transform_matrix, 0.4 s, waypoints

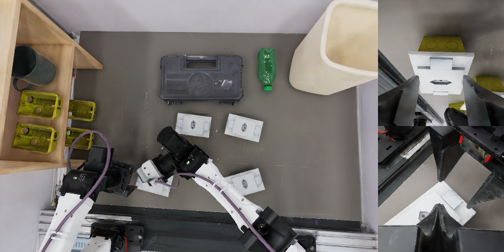R 216 178 110, -58 77 -25, 80 60 0, 0. L 210 232 83, -5 -11 -99, 98 -18 -3, 51. Camera 314 -1 861, 11 6 -99, 4 -100 -6
right matrix: -0.148 0.799 -0.583 0.216 0.199 0.601 0.774 0.178 0.969 -0.002 -0.248 0.110; gripper: 0.000
left matrix: 0.176 0.983 -0.050 0.210 0.978 -0.181 -0.109 0.232 -0.116 -0.030 -0.993 0.083; gripper: 0.051

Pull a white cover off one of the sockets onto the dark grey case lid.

right matrix: -0.149 0.797 -0.585 0.216 0.202 0.604 0.771 0.178 0.968 -0.004 -0.251 0.109
left matrix: 0.197 0.980 -0.026 0.210 0.966 -0.199 -0.165 0.226 -0.167 0.008 -0.986 0.075; gripper: 0.050
